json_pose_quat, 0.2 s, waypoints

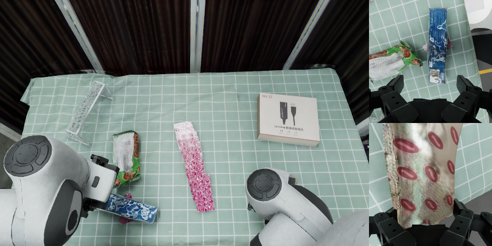R 263 -296 46, -12 -34 -93, -30 -88 36, 71. L 323 201 181, 0 -1 -100, -96 26 0, 85. Camera 209 -35 888, 39 1 -92, -1 -100 -2
{"right": {"position": [0.263, -0.296, 0.046], "rotation": [0.179, 0.970, -0.162, -0.032], "gripper": 0.071}, "left": {"position": [0.323, 0.201, 0.181], "rotation": [0.003, 0.607, -0.795, 0.005], "gripper": 0.085}}

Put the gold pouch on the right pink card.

{"right": {"position": [0.259, -0.295, 0.033], "rotation": [0.170, 0.970, -0.169, -0.034], "gripper": 0.032}, "left": {"rotation": [0.003, 0.606, -0.795, 0.005]}}
